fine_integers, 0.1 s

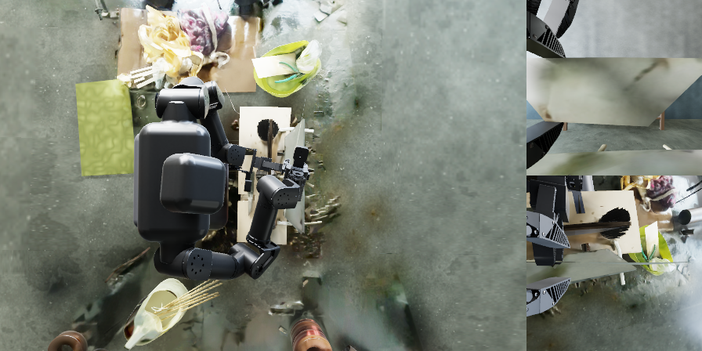R 376 73 250, 6 37 -93, 98 -17 0, 40. L 379 49 165, 98 -20 -1, -1 0 -100, 79. Camera 213 11 1996, 2 1 -100, 100 1 2
37573,7318,24989,-21913,-18389,-4251,3990,37891,4854,16534,-11169,13639,-13472,7919

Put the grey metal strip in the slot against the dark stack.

37781,7925,24676,-21912,-18367,-4251,3978,37896,4867,16555,-11150,13633,-13456,6576
